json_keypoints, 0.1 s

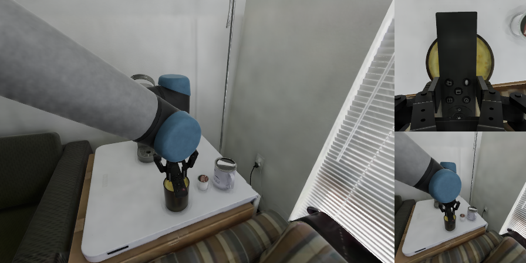R 656 -71 149, 0 0 -100, 77 -64 0, 35. Camera 337 -334 521, 76 46 -46, 54 -84 4
{"arm": {"points": [656.0, -71.4, 268.6, 634.9, -53.6, 148.5, 677.6, -89.1, 148.6]}}

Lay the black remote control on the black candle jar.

{"arm": {"points": [667.9, -62.5, 254.2, 660.3, -56.1, 134.2, 675.7, -68.9, 134.2]}}
